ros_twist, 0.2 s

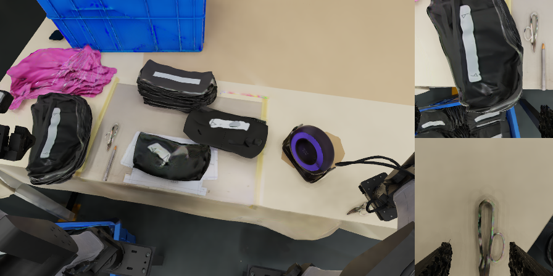R 250 -442 53, 16 -28 -95, -86 -51 0, 47. L 199 448 248, 45 10 -89, -1 -99 -12, 93. Camera 23 -20 752, 43 7 -90, 16 -99 0

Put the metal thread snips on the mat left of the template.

right_twist: {linear: {x: 0.000, y: 0.000, z: 0.000}, angular: {x: 0.00, y: 0.00, z: 0.00}}
right_gripper: {position: 0.048}
left_twist: {linear: {x: 0.000, y: 0.000, z: 0.000}, angular: {x: 0.00, y: 0.00, z: 0.00}}
left_gripper: {position: 0.094}
